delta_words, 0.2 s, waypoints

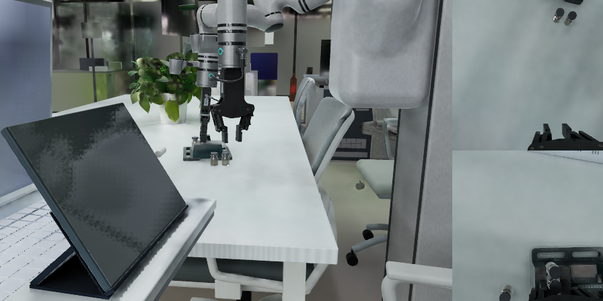R -63 218 1166, -8 100 -1, -9 0 100, 31. L 12 158 856, 0 100 0, 94 0 33, 25. Camera 283, 0 22 98, 100 0 0

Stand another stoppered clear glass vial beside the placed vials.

R left 1 down 5 away 2 tipaway 0 open 1 L right 0 open 1
